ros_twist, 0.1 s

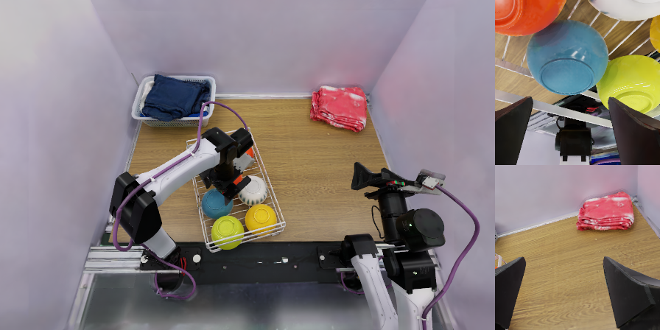R 186 -304 305, 99 -7 9, -4 -95 -30, 85. L 189 134 136, -2 1 -100, -67 -74 0, 85. Camera -112 45 855, 49 -1 -87, -1 -100 0

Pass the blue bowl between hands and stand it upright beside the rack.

right_twist: {linear: {x: 0.000, y: 0.000, z: 0.000}, angular: {x: 0.00, y: 0.00, z: 0.00}}
right_gripper: {position: 0.085}
left_twist: {linear: {x: 0.027, y: -0.008, z: -0.058}, angular: {x: -0.02, y: -0.10, z: 0.00}}
left_gripper: {position: 0.085}
